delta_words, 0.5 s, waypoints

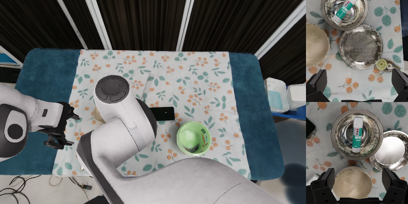R -132 626 162, -16 99 4, -65 -7 -76, 64. L -288 608 124, 26 97 -5, -6 -3 -100, 85. Camera 828, 1 93 36, 100 -1 0

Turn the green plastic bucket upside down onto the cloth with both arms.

R right 67 up 41 near 24 tipaway 2 ccw 5 tipleft 8 open 21 L right 61 down 38 away 6 tipnear 1 cw 2 tipright 9
